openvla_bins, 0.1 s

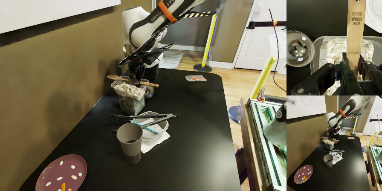R -23 -59 773, 6 80 59, -42 56 -71, 19. Camera 604, -5 -81 -59

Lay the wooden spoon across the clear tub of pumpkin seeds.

128 128 128 128 128 128 0
